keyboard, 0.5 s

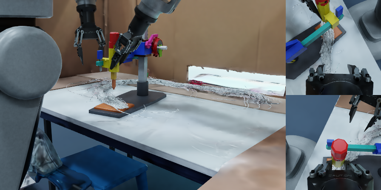R -84 128 891, -50 82 26, 43 -2 90, 30. L -175 133 1015, 10 97 -22, -92 1 -38, 61. Camera 272, 0 24 97, 100 -1 0

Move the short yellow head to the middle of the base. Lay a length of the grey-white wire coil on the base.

R> a1 r1 s1 z12
